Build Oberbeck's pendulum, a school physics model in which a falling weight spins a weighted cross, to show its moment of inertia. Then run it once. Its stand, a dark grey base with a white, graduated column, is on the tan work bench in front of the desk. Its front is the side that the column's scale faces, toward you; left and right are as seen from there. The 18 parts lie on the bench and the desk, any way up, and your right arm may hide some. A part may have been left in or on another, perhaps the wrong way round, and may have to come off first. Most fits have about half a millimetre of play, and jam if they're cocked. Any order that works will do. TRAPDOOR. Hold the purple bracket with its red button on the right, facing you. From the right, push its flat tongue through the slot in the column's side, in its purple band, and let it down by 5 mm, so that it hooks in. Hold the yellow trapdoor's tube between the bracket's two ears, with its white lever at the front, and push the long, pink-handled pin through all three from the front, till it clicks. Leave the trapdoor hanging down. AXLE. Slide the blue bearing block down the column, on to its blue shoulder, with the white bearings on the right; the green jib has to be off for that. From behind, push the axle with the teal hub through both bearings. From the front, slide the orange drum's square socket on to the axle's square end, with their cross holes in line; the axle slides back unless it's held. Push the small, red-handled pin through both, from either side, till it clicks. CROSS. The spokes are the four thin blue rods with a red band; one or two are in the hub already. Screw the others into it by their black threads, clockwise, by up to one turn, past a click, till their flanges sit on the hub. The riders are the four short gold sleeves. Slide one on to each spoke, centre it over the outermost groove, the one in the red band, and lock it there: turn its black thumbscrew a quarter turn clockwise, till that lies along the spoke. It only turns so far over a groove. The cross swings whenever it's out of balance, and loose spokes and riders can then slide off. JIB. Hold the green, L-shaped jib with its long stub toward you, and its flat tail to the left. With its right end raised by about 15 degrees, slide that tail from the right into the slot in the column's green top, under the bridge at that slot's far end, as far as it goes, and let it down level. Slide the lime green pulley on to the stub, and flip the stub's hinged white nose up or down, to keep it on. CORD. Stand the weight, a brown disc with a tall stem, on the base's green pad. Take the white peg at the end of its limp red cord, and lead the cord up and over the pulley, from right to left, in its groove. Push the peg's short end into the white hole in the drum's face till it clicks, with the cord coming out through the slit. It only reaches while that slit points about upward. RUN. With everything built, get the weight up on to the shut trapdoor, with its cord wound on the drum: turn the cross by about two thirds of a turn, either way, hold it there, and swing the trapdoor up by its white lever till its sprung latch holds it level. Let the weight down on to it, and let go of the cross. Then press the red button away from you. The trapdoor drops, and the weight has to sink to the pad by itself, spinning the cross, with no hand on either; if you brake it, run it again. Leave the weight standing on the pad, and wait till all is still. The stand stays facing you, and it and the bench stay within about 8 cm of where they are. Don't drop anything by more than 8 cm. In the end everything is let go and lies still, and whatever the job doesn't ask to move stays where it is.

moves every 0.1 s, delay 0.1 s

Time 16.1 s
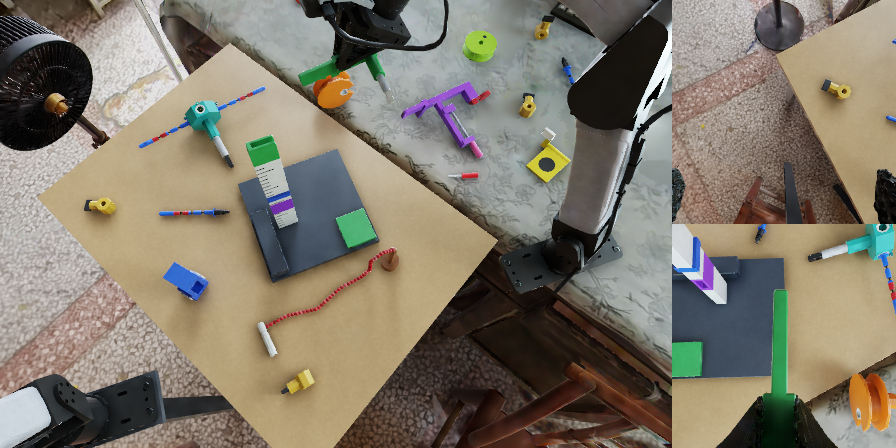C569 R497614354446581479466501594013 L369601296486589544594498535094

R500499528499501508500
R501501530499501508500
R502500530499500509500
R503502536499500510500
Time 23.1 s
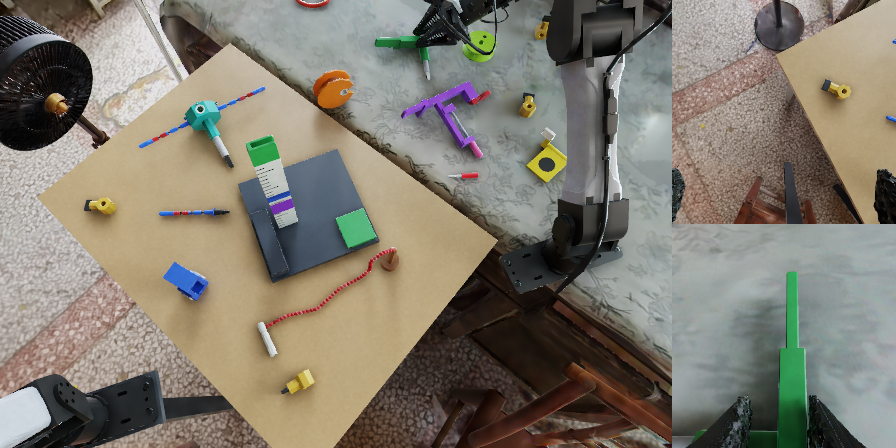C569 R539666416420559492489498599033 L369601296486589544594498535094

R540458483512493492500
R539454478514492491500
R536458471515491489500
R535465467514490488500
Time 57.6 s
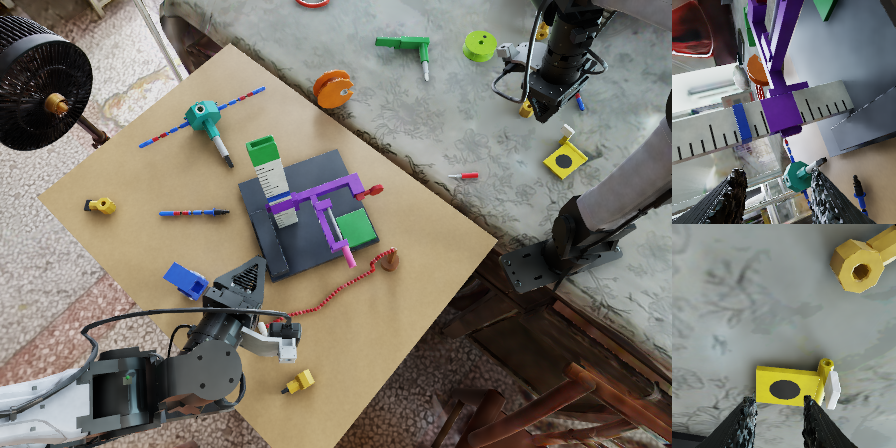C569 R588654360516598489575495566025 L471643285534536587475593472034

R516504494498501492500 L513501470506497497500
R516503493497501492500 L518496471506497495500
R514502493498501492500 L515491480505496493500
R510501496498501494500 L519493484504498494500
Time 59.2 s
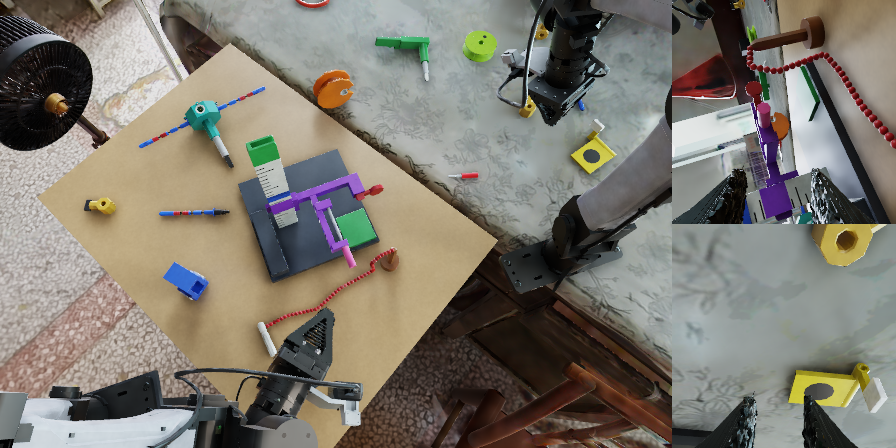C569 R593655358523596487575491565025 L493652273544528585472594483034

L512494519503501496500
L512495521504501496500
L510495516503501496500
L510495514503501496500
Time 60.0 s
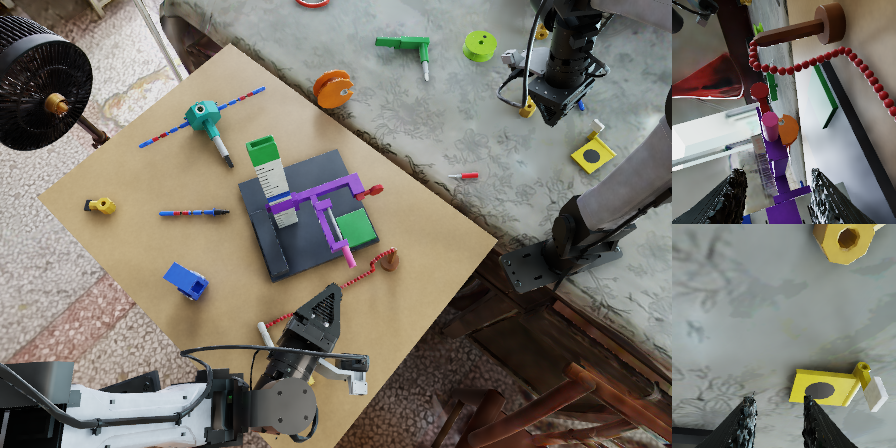C569 R593655358523596487575491565025 L495653282543525587471595487034

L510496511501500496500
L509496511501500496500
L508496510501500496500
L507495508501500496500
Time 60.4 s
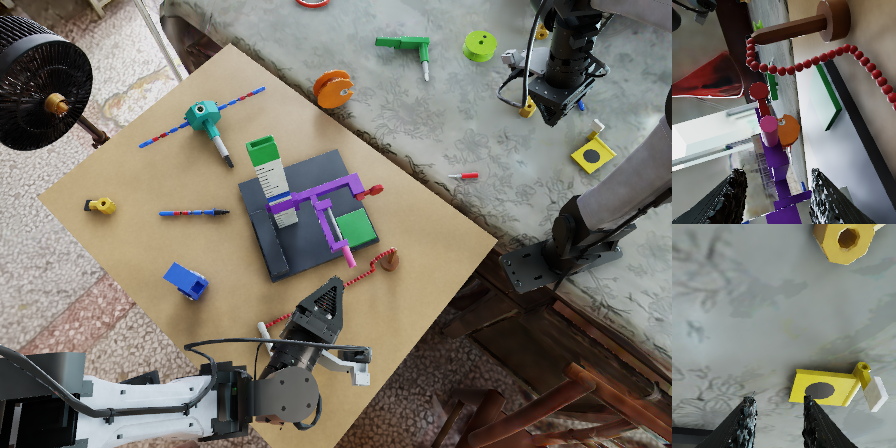C569 R593655358523596487575491565025 L496653285543525587471595487034

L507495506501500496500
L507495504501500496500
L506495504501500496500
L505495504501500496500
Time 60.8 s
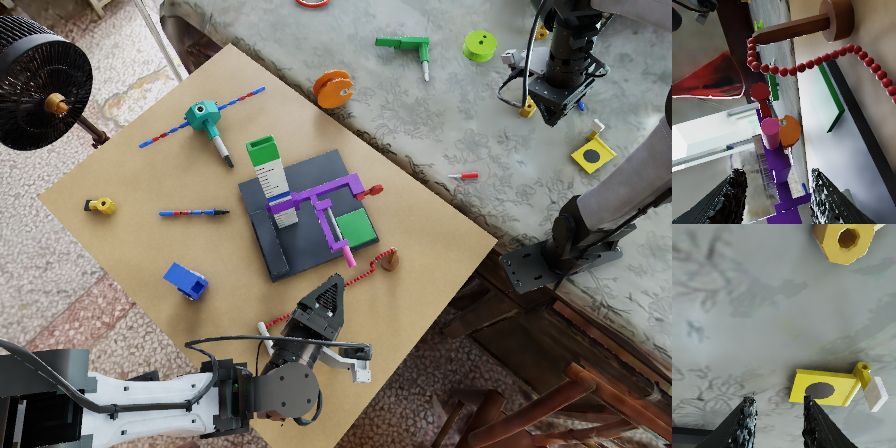C569 R593655358523596487575491565025 L497653285543524587471595488034

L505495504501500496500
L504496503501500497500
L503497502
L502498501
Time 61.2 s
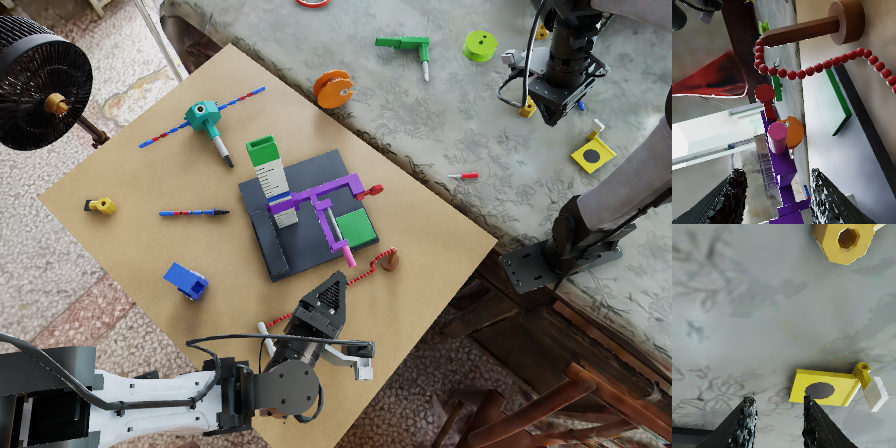C569 R593655358523596487575491565025 L498652286544522587474596489034

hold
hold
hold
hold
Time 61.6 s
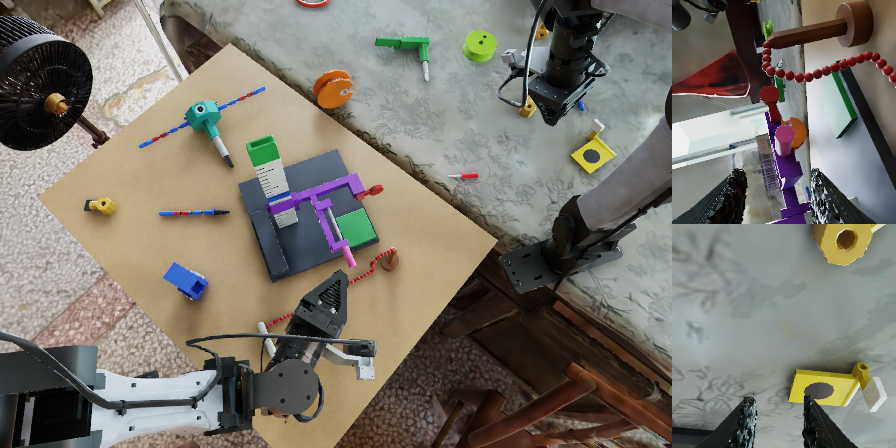C569 R593655358523596487575491565025 L498652286544522587475596489034

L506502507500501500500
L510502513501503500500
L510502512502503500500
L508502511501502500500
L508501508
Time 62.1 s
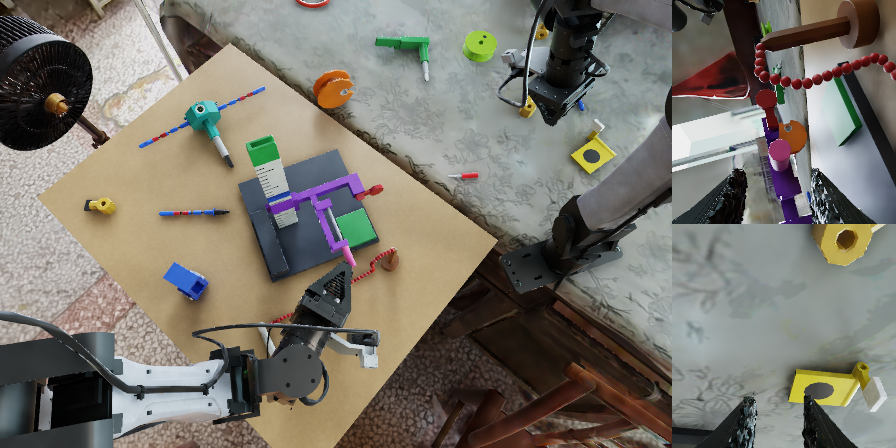C569 R593655358523596487575491565025 L500653290545521587474596490034

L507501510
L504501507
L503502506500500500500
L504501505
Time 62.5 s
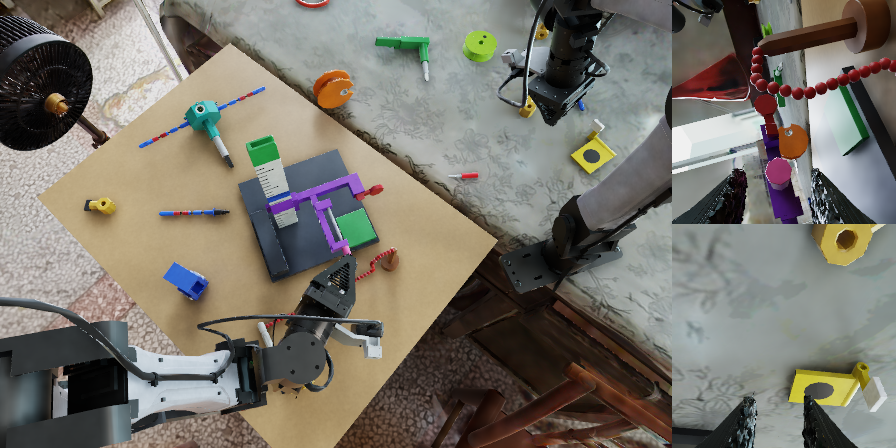C569 R593655358523596487575491565025 L501654293545521587474596490034

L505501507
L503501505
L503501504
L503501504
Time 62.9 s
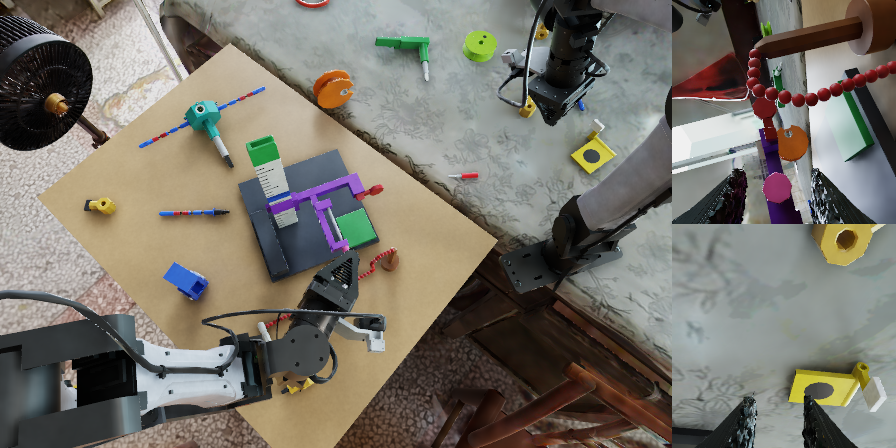C569 R593655358523596487575491565025 L502655295545521587474596490034

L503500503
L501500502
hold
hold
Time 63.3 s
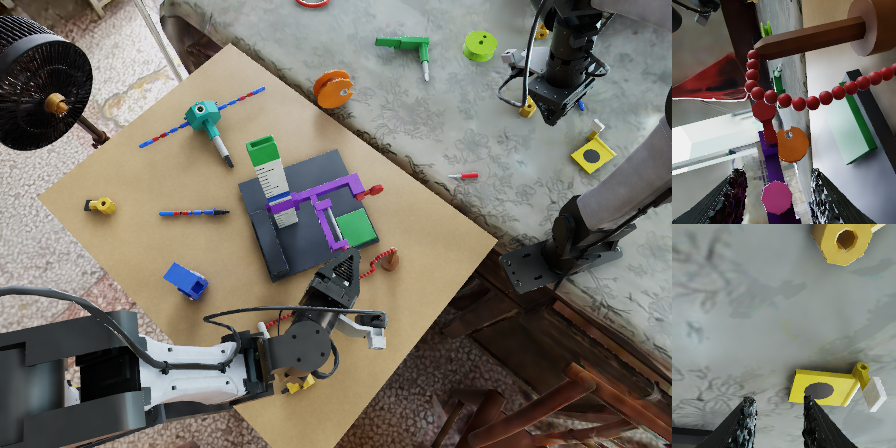C569 R593655358523596487575491565025 L503655296545521587474596490034

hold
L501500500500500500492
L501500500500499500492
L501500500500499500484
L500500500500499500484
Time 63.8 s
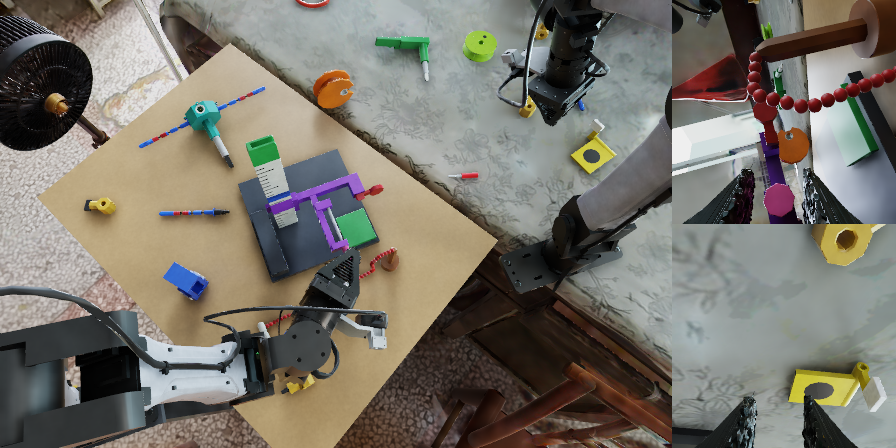C569 R593655358523596487575491565025 L503654296545521587474596490021

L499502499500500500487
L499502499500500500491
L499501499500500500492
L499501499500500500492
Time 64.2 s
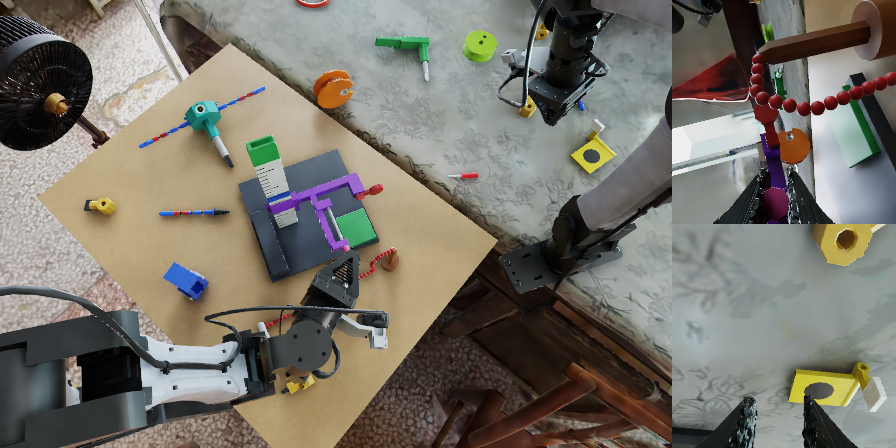C569 R593655358523596487575491565025 L503654296545521587475596490011

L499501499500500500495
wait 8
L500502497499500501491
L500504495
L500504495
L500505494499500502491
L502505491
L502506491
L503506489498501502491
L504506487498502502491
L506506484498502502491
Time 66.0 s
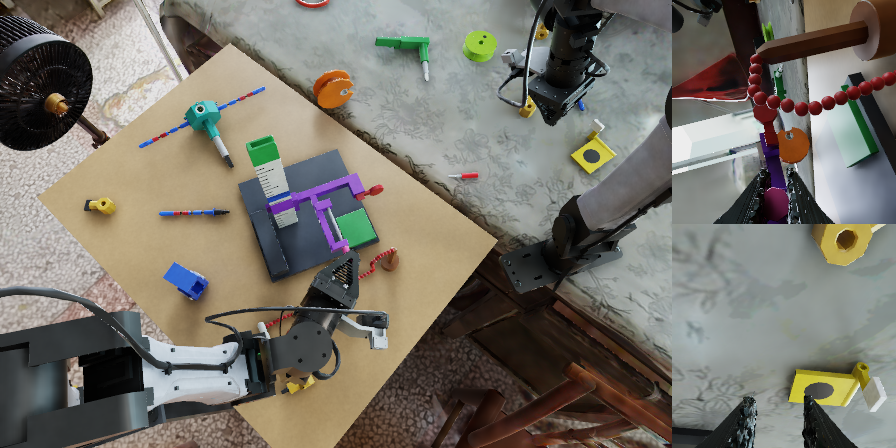C569 R593655358523596487575491565025 L503655296545521587475596490011

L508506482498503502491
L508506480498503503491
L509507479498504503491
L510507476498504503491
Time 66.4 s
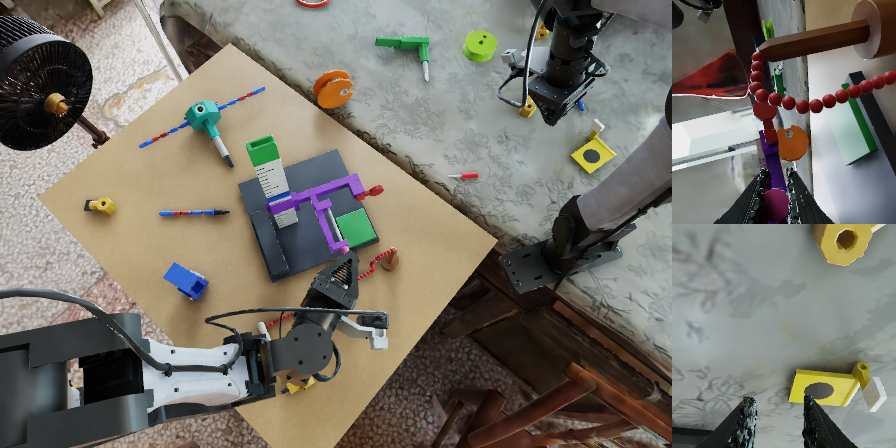C569 R593655358523596487575491565025 L503654296544520588476597490011

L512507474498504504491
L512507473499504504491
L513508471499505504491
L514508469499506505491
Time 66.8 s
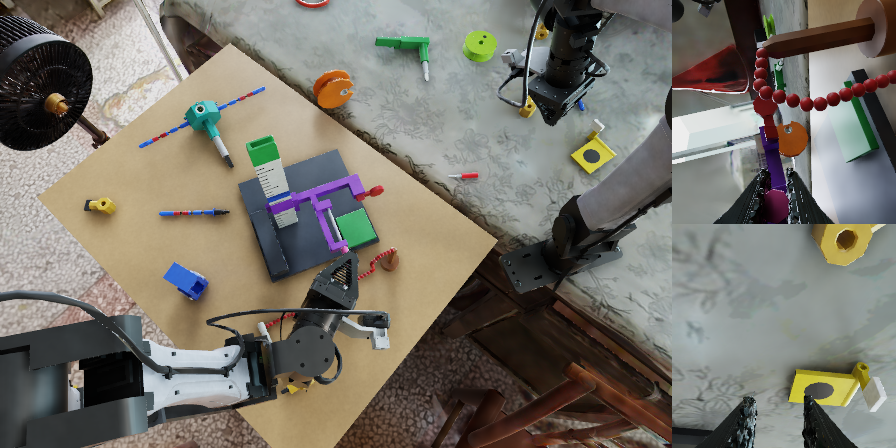C569 R593655358523596487575491565025 L503654296542520589477597489011

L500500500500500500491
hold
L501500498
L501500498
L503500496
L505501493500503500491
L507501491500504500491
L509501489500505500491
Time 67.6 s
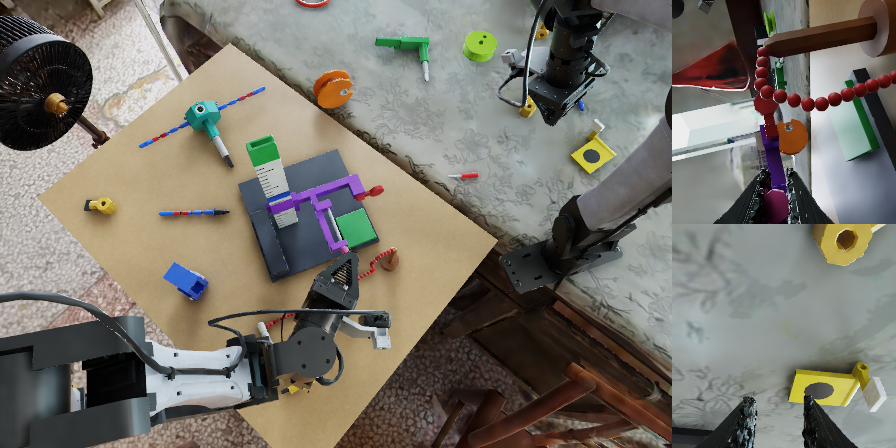C569 R593655358523596487575491565025 L503654296541519589478597489011

L511501487500506501491
L513502485500507501491
L515502483500508501491
L517502481500509501491
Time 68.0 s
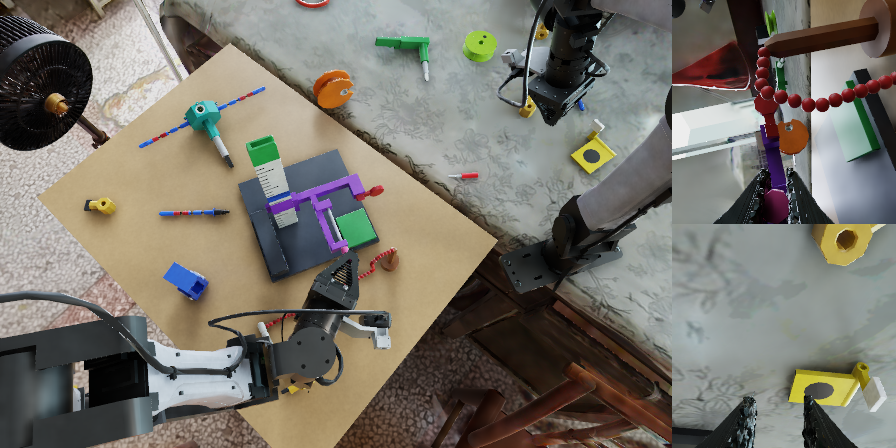C569 R593655358523596487575491565025 L503654296541519589479597490011

L519502479499510501491
L521502477499511501491
L523502474499512501491
L524502472499514501491
L526502470498515501491
L528503468498516501491
L530503466498517501491
L532503463498518501491
L534503461498520501491
L535503459497521501491
L537503456497522500491
L539503453497523500491
L541503451497525500491
L542504449497526500491
L544504446496527500491
L546504444496528500491
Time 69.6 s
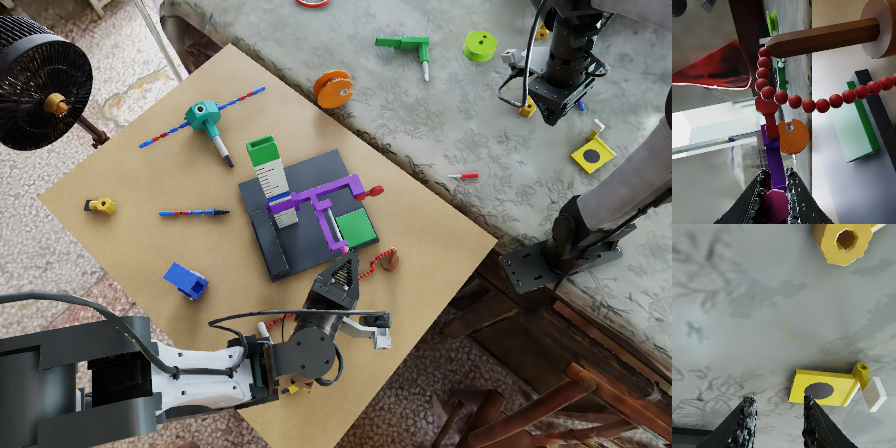C569 R593655358523596487575491565025 L503654296541518589479597490011

L546504444496528500491
L546504444496528500491
L546504444496528500491
L543504442497524501491
L543504442497524501491
L540503443497520501491
L528502459498512501491
L516501476499502501491
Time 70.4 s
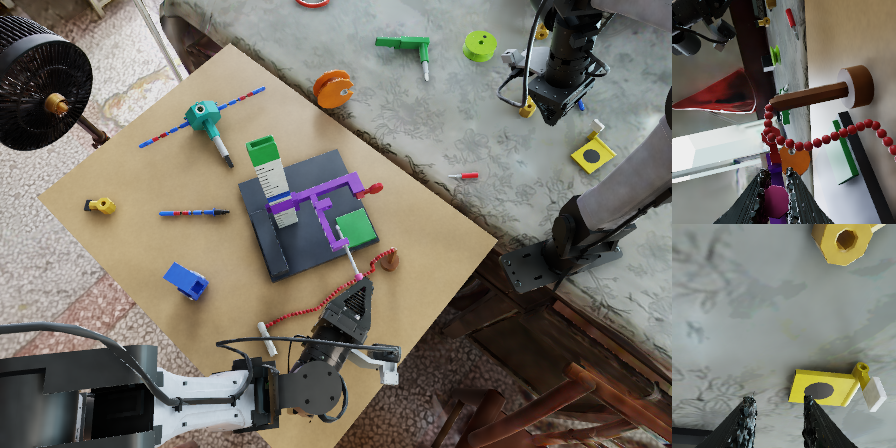C569 R593655358523596487575491565025 L509655283551519584477597492011

L512500486
L508499488499497501491
L503499490500494501491
L502499492500494501491
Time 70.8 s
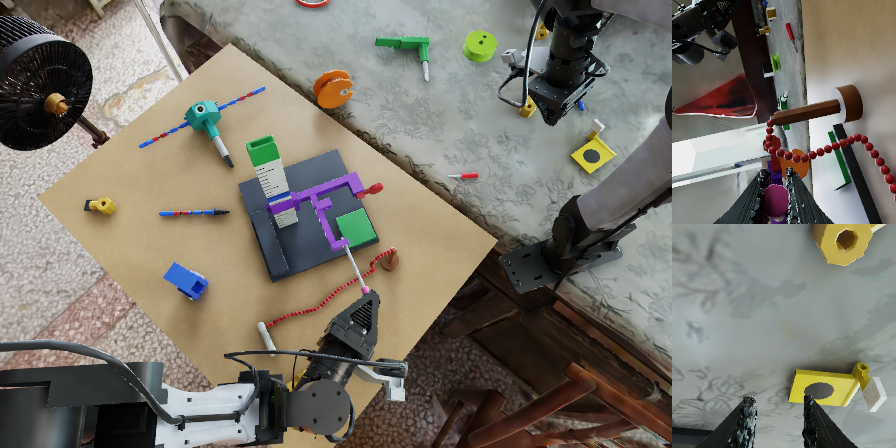C569 R593655358523596487575491565025 L511655279550519584478597492011

L498499494501491502491
L494500497501488502491
L494499498501489502491
L493500500501491502491
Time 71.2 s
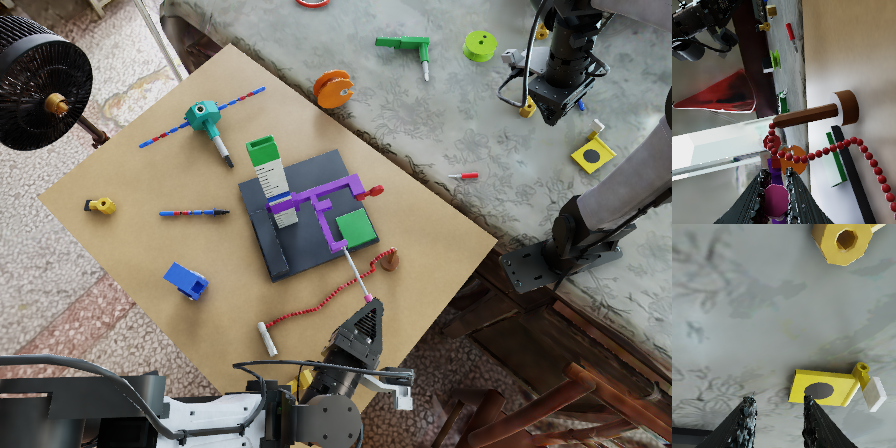C569 R593655358523596487575491565025 L512655277548518586479597491011

L492501502501492503491
L494500503501494503491
L495500503501494503491
L496499503501494503491
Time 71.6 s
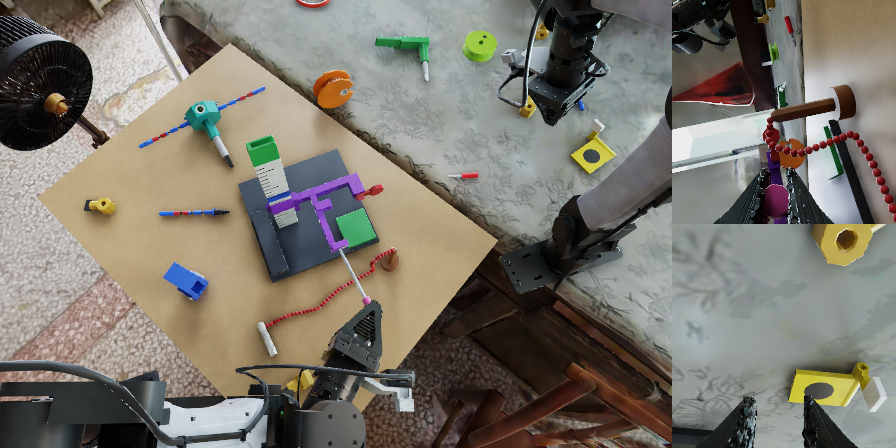C569 R593655358523596487575491565025 L511655276545519588478597490011

L496499503501495502491
L496500502501497502491
L496500502
L498500502
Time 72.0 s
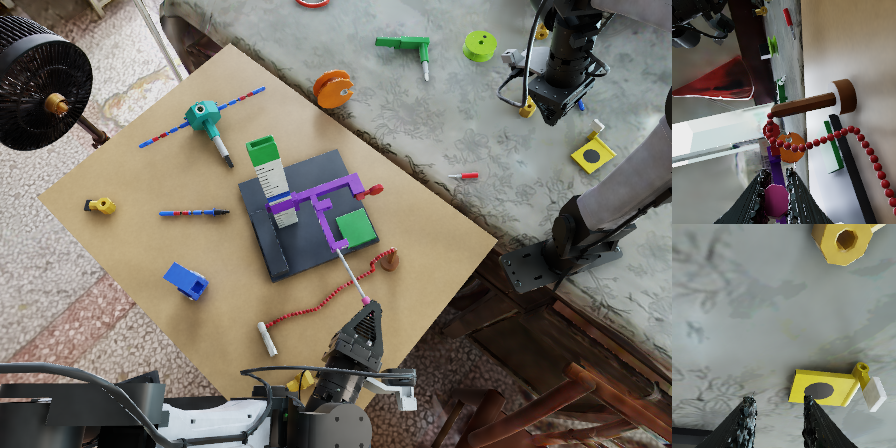C569 R593655358523596487575491565025 L511655276542519589477597490011

hold
hold
hold
R511499506501500500500 L501500497
R521497513502501500500 L501500495500499500491
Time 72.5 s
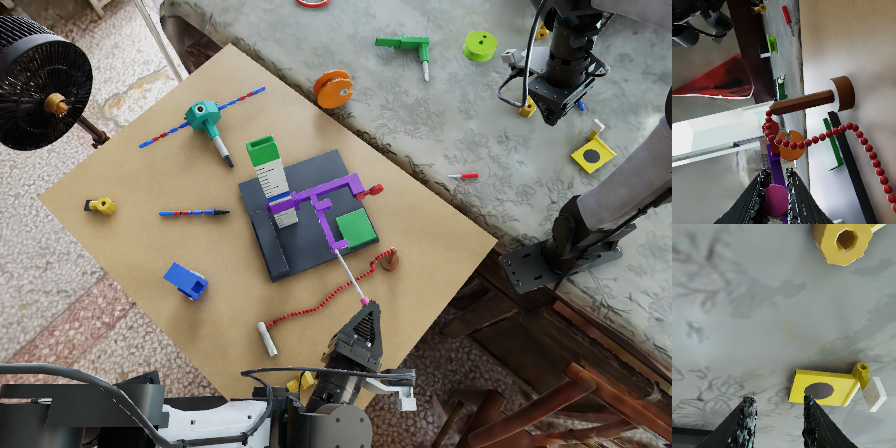C569 R593655358523596487575491565025 L510655276541519589477597491011

R534498514502503500500 L503498492500501499491
R540500514501503500500 L503496491499502498491
R536504510499502500500 L505495490498504497491
R532505507499501499500 L507496490498506497491
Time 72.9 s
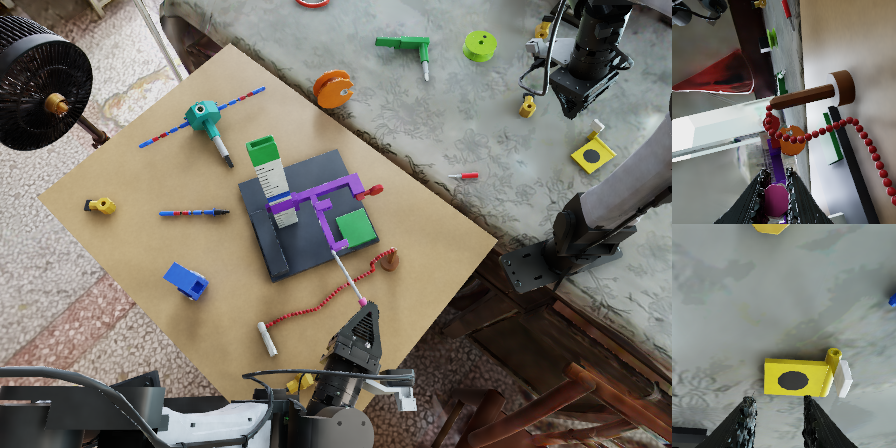C569 R604654361520597486580492559025 L510655276540518590476597491011

R528504506500500499500 L508495491498507497491
R526503505500500498500 L508494492498508497491
R524503506 L509494492498509497491
R520503506500499498500 L509494491498509496491
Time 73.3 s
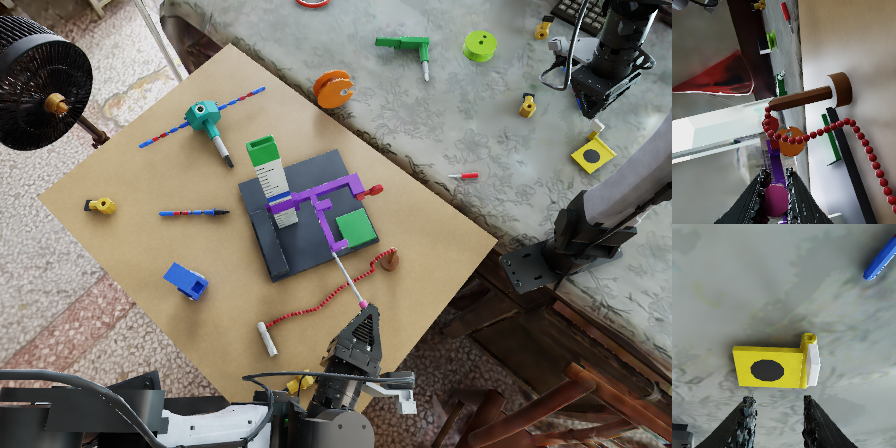C569 R611654361519597485582493556025 L510655275540518590476597491011

R518503505 L509494491498510496491
R514503505 L509494491497511496491
R510503505500499497500 L510494491497513497491
R507503506500499497500 L511494490497514497491
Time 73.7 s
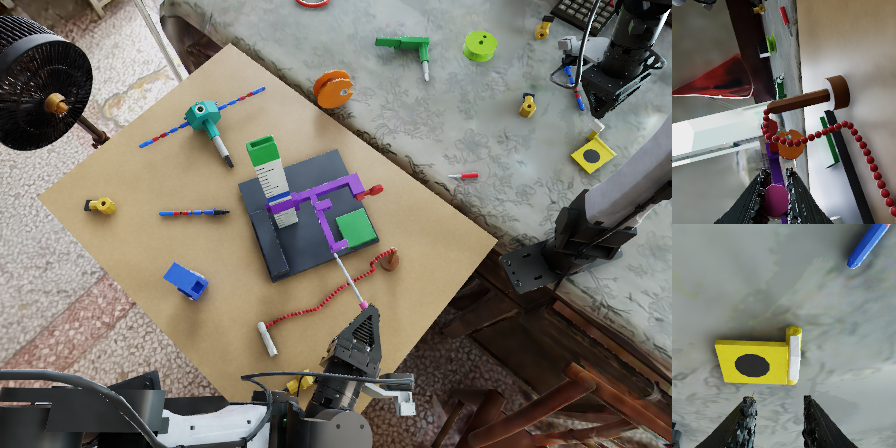C569 R614655361518597485582493556025 L510656275542519588475596491011

R507502505500499497500 L511492490497514496491
R507502505500499497500 L510491492498511496491
R507502505500499497500 L509490495498509496491
R506502504 L508490496498508496491
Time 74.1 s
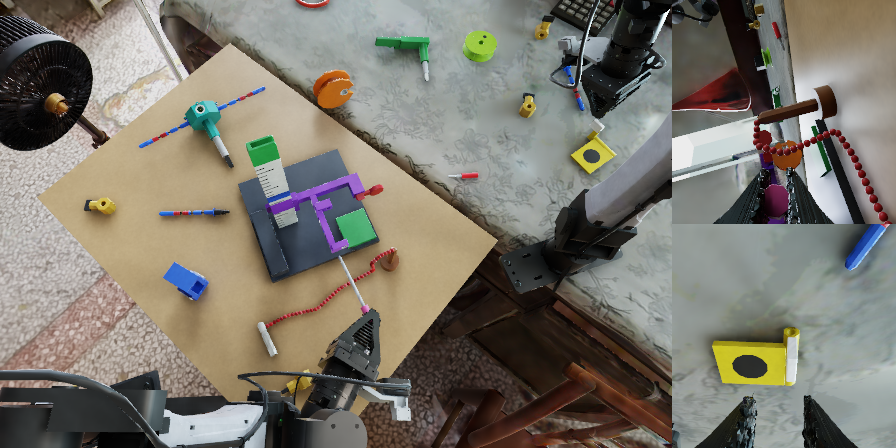C569 R614655362519597484582493557025 L511657274546521586473596491011

R505501503 L507492498499507496491
R503500501 L507492498499507496491
L506492498499506496491
L506493498498506497491
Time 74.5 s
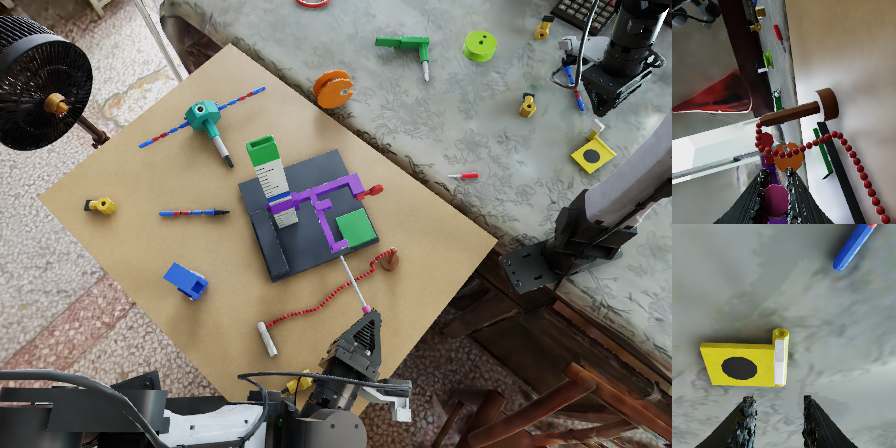C569 R615655362521597485582491557025 L511657273547521586473596491011

L506493498498506497491
L506493498498506497491
L506493498498506497491
L505493498499506497491
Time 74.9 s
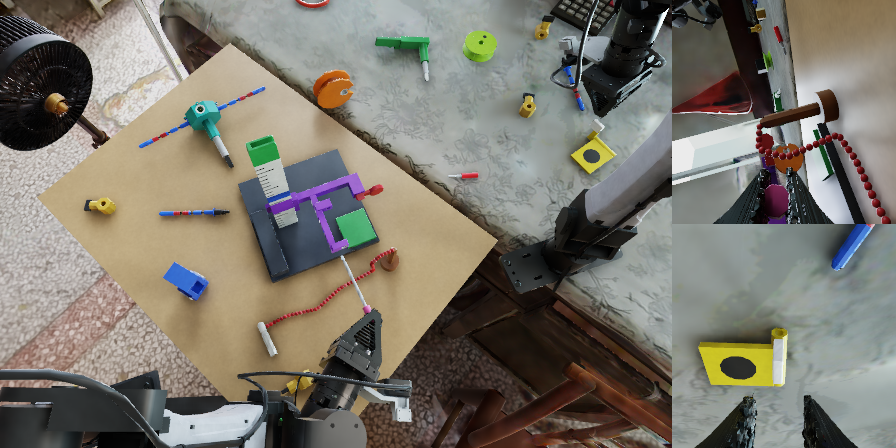C569 R616655362521597485582491557025 L511657273548522585473596491011

L505492498499505497491
L504493498499503497491
L503494498500502497491
L501498499
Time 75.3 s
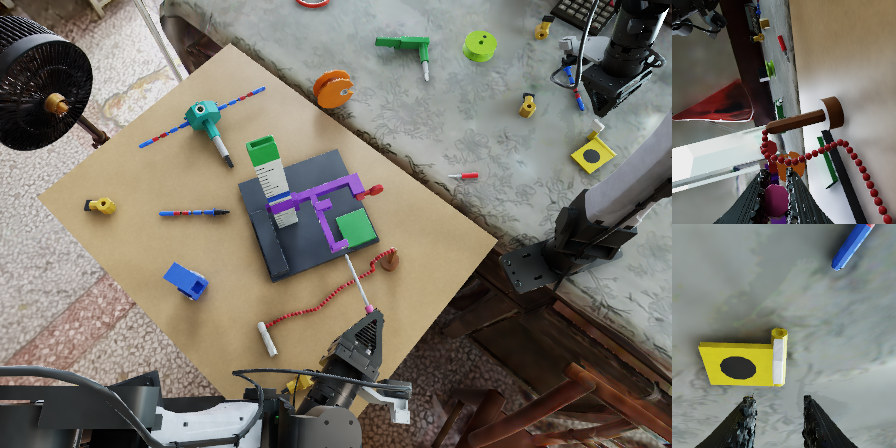C569 R616655362521597485582491557025 L513655273551521583475596491011

hold
hold
L499502500
L499503500
